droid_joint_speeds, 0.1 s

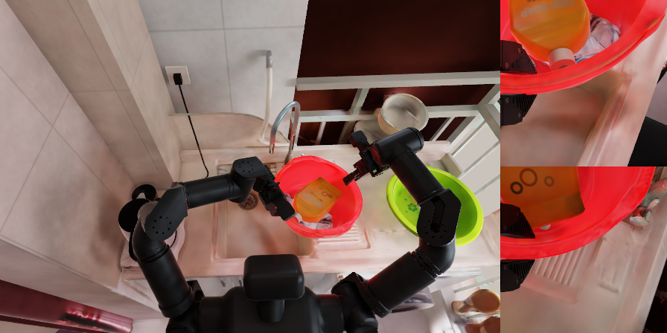R joints 28 -134 -33 -80 -112 75 21, 493 -369 384, 18 14 -97, 38 -92 -6, 26. L joints 35 163 57 -105 49 0 -55, 368 -74 388, 9 -29 -95, -41 86 -30, 22. Camera -87 44 1366, 56 -1 -83, -3 -100 -2

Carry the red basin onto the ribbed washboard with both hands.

[0.08, 0.05, 0.16, 0.27, 0.68, 0.00, 0.64, 1.00, 0.46, 0.50, 0.11, 0.92, -0.05, -0.41, -0.25, 1.00]
